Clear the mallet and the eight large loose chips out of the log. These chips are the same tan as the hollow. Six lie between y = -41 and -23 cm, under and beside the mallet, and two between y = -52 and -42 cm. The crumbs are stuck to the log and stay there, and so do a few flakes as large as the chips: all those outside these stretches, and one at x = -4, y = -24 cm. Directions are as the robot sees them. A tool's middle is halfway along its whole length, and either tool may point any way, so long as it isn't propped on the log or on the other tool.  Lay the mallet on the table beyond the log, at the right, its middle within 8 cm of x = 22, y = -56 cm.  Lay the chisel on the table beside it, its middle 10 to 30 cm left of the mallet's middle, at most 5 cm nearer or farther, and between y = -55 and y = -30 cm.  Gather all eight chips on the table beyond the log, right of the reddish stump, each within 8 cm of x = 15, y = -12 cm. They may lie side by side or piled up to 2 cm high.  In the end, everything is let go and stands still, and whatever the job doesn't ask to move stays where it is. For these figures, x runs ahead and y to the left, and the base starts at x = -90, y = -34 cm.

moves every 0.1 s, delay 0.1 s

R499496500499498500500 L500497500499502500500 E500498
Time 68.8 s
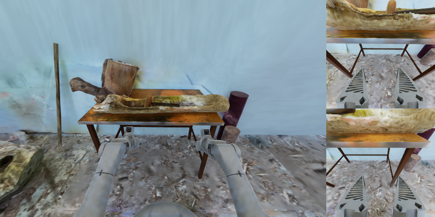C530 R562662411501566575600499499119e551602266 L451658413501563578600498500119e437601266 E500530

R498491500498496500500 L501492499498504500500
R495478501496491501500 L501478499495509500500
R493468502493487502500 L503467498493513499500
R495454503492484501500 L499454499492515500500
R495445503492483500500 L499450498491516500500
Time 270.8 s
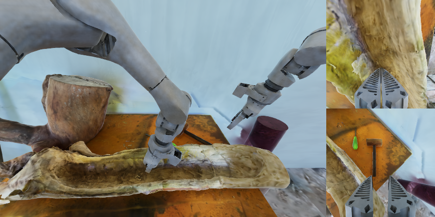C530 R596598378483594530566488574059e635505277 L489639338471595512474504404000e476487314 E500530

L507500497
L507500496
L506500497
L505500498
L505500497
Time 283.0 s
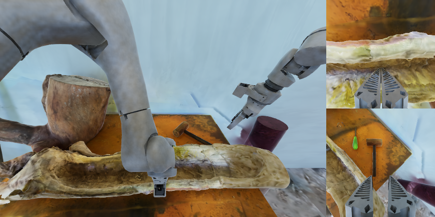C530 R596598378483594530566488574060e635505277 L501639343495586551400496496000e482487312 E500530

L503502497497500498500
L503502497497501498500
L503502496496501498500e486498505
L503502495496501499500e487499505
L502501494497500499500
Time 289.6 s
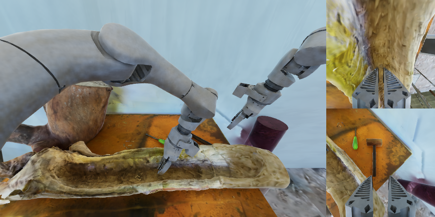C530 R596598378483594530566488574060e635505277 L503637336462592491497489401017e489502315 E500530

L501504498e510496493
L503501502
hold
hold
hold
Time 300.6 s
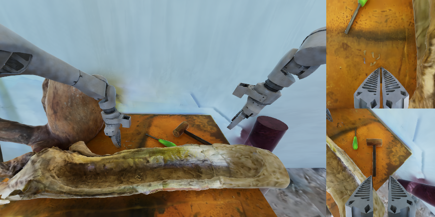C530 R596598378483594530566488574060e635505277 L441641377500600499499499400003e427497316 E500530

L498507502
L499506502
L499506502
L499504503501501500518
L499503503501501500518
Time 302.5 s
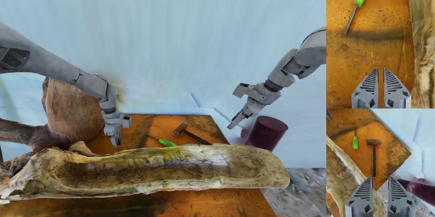C530 R596598378483594530566488574060e635505277 L441637376497600500495500400020e428493315 E500530

L516448484500508508500
L523451479501508509500
L528455475501508508500e514467482
L526471471500507507505e511477487
L520486471500505506505
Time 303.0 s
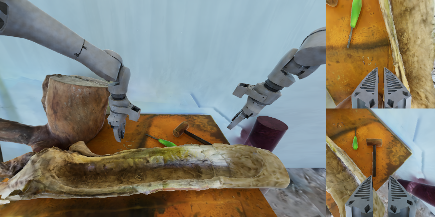C530 R596598378483594530566488574060e635505277 L451615366484599502482499402021e434477307 E500530

L519492469500505506500
L512495481500503504500
L511498480499503504500
L516499473499503504500
L519500467500504505500
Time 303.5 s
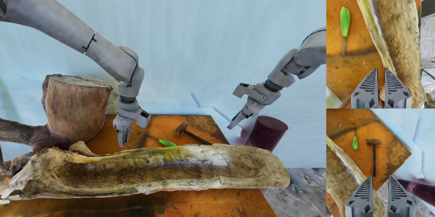C530 R596598378483594530566488574060e635505277 L460612354476597503475497403024e440472305 E500530

L510500479500503504500
L510502479499503504500
L516503472499504504500
L518504466499505506500
L509504478499503504500
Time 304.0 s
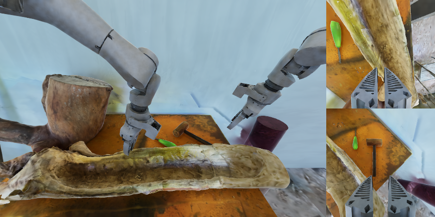C530 R596598378483594530566488574060e635505277 L469612342470595506468496405024e448470305 E500530

L507515484499502503500e516510510
L511525482499502503500
L512530479499503504500
L506519486499501503500
L503518491498500502500e522507504
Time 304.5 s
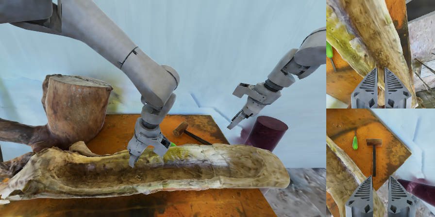C530 R596598378483594530566488574060e635505277 L474620334465593508464494407024e458476311 E500530

L503520495499500501500e524506502
L506519497500502501500
L505516496
L503514495
L501511496e515503499
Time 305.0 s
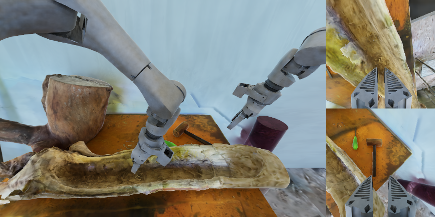C530 R596598378483594530566488574060e635505277 L476629332464593509462494408024e466480313 E500530

L500506496e515498495
L503504499
L502505499
L502506498499500501500
L502507496e512502498
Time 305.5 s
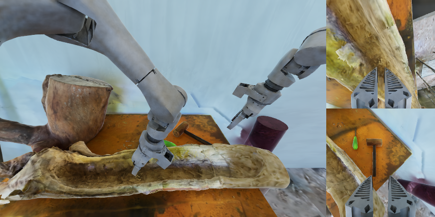C530 R596598378483594530566488574060e635505277 L476631332463593509462493408024e470481312 E500530

L501507497e511501497
L503505498
L502502499
L501501498
L501501498
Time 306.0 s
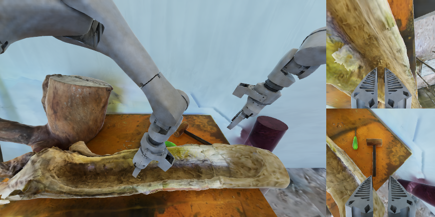C530 R596598378483594530566488574060e635505277 L477633332462592508462493408024e473482312 E500530

L501501498
L501501497
L501501498
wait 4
L500501500500498500495
L500501500500496500495
L501502499500491501495
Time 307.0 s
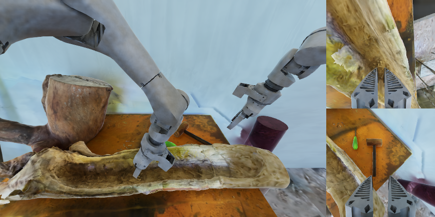C530 R596598378483594530566488574060e635505277 L477634331463593507464492407020e474483312 E500530

L501503499500487501500
L503504499500484501500
L503505498500482502500e515510500
L503505498500482502500e518510499
L505504501501483501500
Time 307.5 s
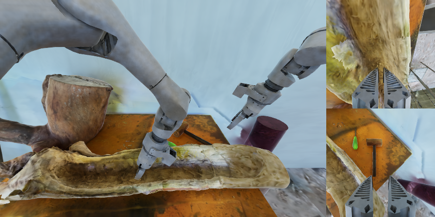C530 R596598378483594530566488574060e635505277 L478635329460592496489491401017e477487314 E500530

L505504500500484501500
L502504499500485502500
L501503499500489502500
L499502499500493501500e510502497
L498502499500497501500e509499495
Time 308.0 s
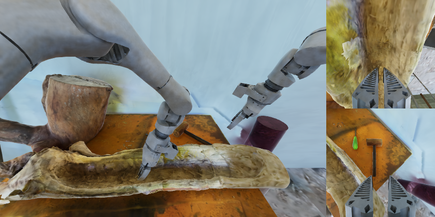C530 R596598378483594530566488574060e635505277 L480637329461591486514491401017e481492315 E500530

L502502502
L502502500
L501502499
L501502499
L501502499
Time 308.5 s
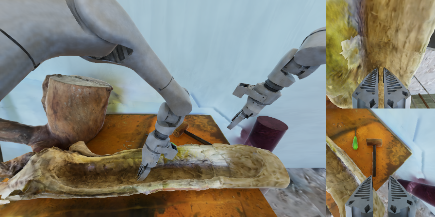C530 R596598378483594530566488574060e635505277 L480638329461591486515492401017e483492314 E500530

L500502499
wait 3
L501501499
L501502499
L501502500
L501502500
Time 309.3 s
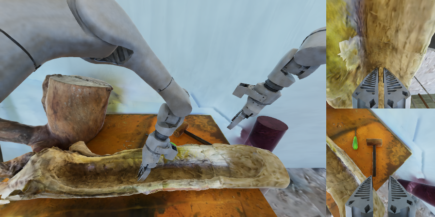C530 R596598378483594530566488574060e635505277 L480639329461591486515492402017e483493314 E500530

hold
L500502500
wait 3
L500501500
L500502500
L501502500
hold
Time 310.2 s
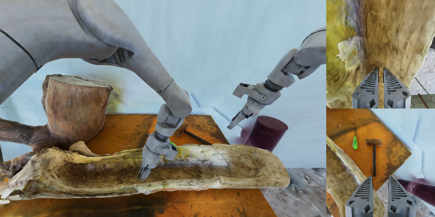C530 R596598378483594530566488574060e635505277 L480639329461591486515492402017e483493314 E500530

hold
hold
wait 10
L500502500500500499495
L500502500500500499495
L500502500500500500495
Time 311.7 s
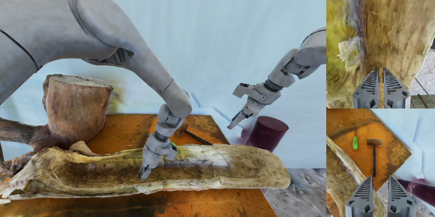C530 R596598378483594530566488574060e635505277 L480640329461591486516492402013e483493314 E500530

L499500499499500500495
L499500500500500500495
L499500502500500500496
hold
hold
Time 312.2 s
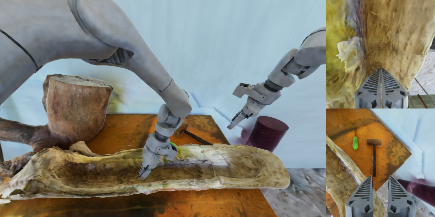C530 R596598378483594530566488574060e635505277 L481640329461591485516491402000e483493314 E500530

L499500502
L499500502501501500509
hold
hold
hold
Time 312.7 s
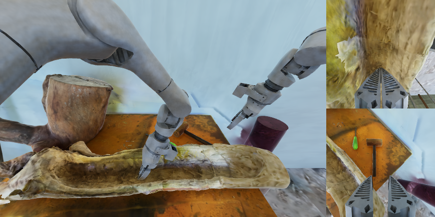C530 R596598378483594530566488574060e635505277 L480640329461591486516491402000e483493314 E500530

hold
L501497500
L501495500
L499490500499500500514
L496485499499500500508
L491484503501500501522
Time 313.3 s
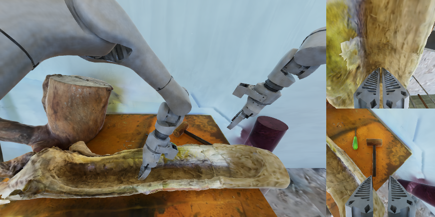C530 R596598378483594530566488574060e635505277 L481637329462591485515491402007e482491314 E500530

L487485504501500501518
L491491502500500501511
L496496502e503496497
L497499501e505498497
L500500502
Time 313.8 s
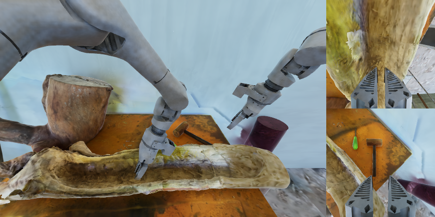C530 R596598378483594530566488574060e635505277 L477633329461591485516491402026e480487313 E500530

hold
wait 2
L500501500500502500495
L500501500500503500495
L500502501500508500495
L501503501500512500495
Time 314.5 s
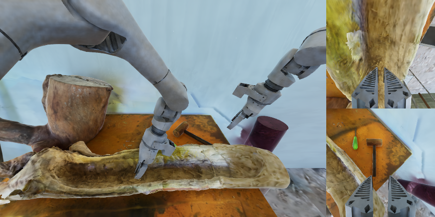C530 R596598378483594530566488574060e635505277 L477633330461591487513491401020e481487312 E500530

L502504500499515501495
L501505500499517501500
L501506500499518501500
L501505500499518501500
L502504500499516500500e498500502
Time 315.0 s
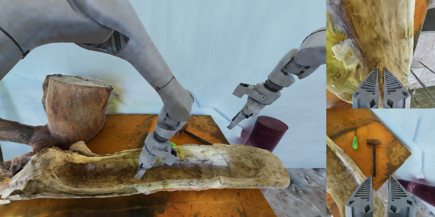C530 R596598378483594530566488574060e635505277 L478635330457590497486490401015e484486310 E500530

L502504499500515500500e495501504
L499504498500510501500
L498502500500506501500
L499502502500503501500
L499503500
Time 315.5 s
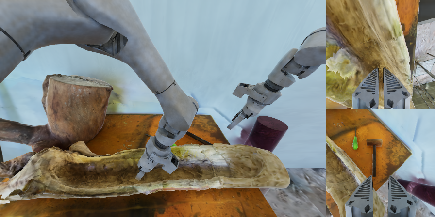C530 R596598378483594530566488574060e635505277 L479637330457590504469490406015e483487311 E500530

L500504501e496505506
L500504502e494505506
L499503502
L499502502
L500500503
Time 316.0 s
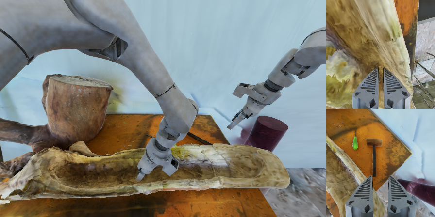C530 R596598378483594530566488574060e635505277 L478638329457590504468489406015e483488312 E500530

L500500503
L500500503
L500500503
L500500503
hold
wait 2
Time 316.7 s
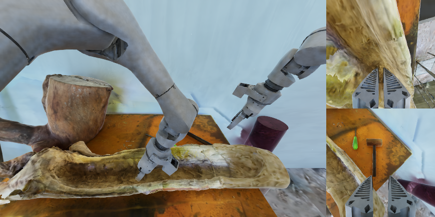C530 R596598378483594530566488574060e635505277 L478638330457590505468489406015e483488312 E500530

L499501500
L499503500
L499503500
L499502500
L499502500
L499502500
hold
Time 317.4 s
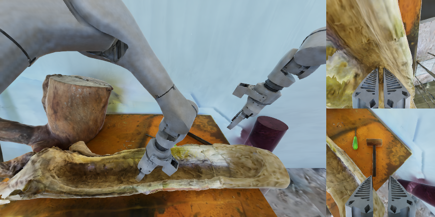C530 R596598378483594530566488574060e635505277 L478639330457590505468489406015e483489312 E500530

L499501500
L499501500
L500502500
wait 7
L500501500
hold
hold
hold
hold
hold
hold
L500501500500500499495
L500502500500500499495
L500502499499500500495
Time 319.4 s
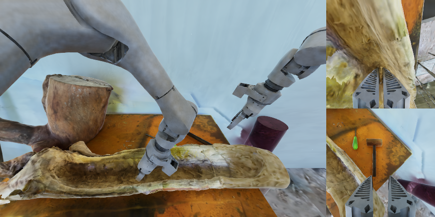C530 R596598378483594530566488574060e635505277 L478640330457590505468490406011e483490313 E500530

L500501499499500500495
L500501499500500500495
L501501499500500499495
L501501500500501499495
hold
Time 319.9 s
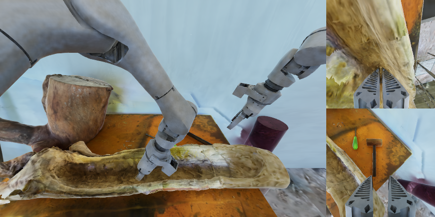C530 R596598378483594530566488574060e635505277 L478640330457590504468489406005e483490313 E500530

hold
L501501501500500500509
L501501501
hold
hold
hold
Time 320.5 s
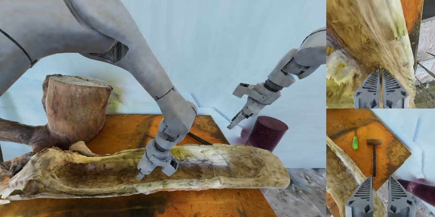C530 R596598378483594530566488574060e635505277 L478640330456590504468489406005e483490313 E500530

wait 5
L501501501
L501500501
L501498500
L501497500
L501495501
L501493501500500499508
L501493500
L502493500
L502496500500501500496
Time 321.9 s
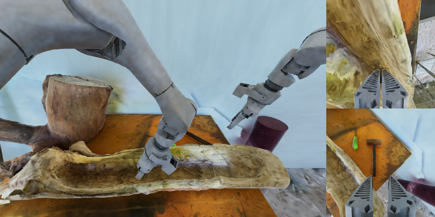C530 R596598378483594530566488574060e635505277 L478638330457590504468489406002e482488312 E500530

L501498500
hold
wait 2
L501499501500500499508
hold
hold
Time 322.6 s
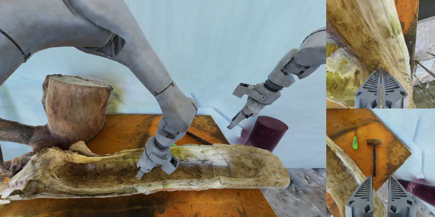C530 R596598378483594530566488574060e635505277 L478637330457590505468489406000e482487312 E500530

hold
hold
L500501500499500498500
L499501500498500496500
L497500500497499491500
L496500500496498486500
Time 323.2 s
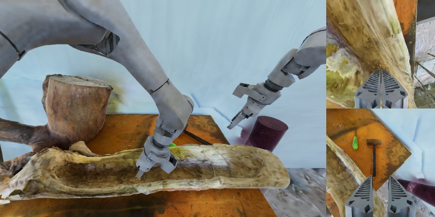C530 R596598378483594530566488574060e635505277 L478637330461592503467489406000e477485312 E500530

L496500500495497482500
L497499500494497481500
L497498499493497480500
L498498499494497480500
L500498499494497480500
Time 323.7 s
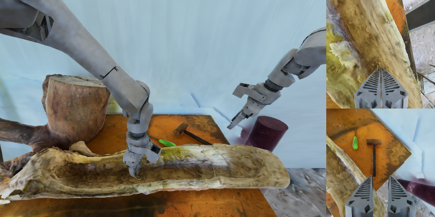C530 R596598378483594530566488574060e635505277 L474638330490599494467490406000e448480312 E500530

L500498499494498480500e434512488
L500497500494497481500e438517486
L500498501494496482500
L501498502496498487500
L500499502497498487500
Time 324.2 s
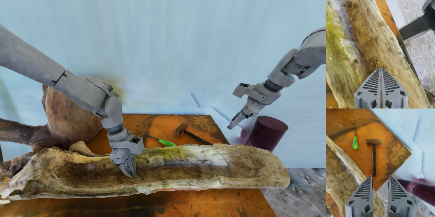C530 R596598378483594530566488574060e635505277 L473637330520597484467491406000e421486307 E500530

L498500500496498485500e458529485
L497500500496498488500e463529486
L499501499497498492500
L500501499498499496500
hold
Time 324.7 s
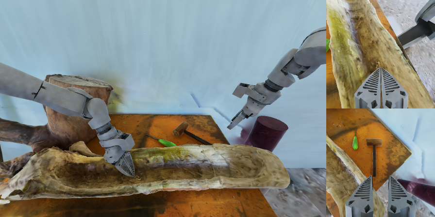C530 R596598378483594530566488574060e635505277 L472636330537591480467493406000e407494302 E500530

hold
hold
hold
L500501500501500502500
L500501500501500504500
L500500500503501508500
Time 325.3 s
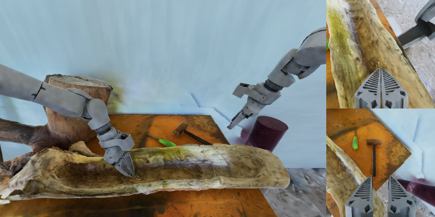C530 R596598378483594530566488574060e635505277 L472637330536591480467492406000e408494302 E500530

L501500500504501512500e513488505
L501500499505501516500e521485509
L499503497505501518500
L498503495505501518500
L497503496506502518500
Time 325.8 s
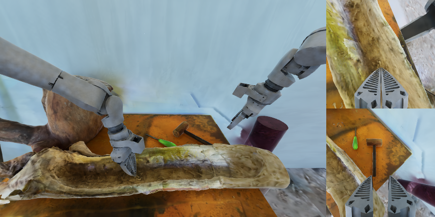C530 R596598378483594530566488574060e635505277 L474636331515598488468493406000e418488307 E500530

L496504496506502519500
L495504495505502519500
L495504495505502519500
L495503496505502519500
L495503498505502520500
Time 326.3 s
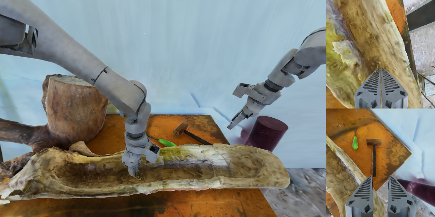C530 R596598378483594530566488574060e635505277 L474637330485599498468493406000e442485315 E500530

L495503498506502520500
L496502498505503518500
L496501498504503516500e561512495
L498501499504502511500e550504490
L499499502504502507500
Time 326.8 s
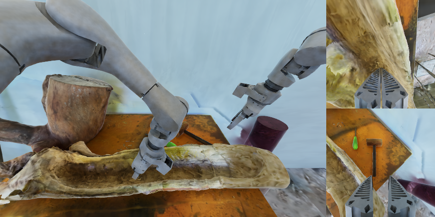C530 R596598378483594530566488574060e635505277 L474638329458591505468491406000e470492318 E500530

L498498503502501504500
L497498502e509498496
L497499500e506498497
L498499500
L498499500
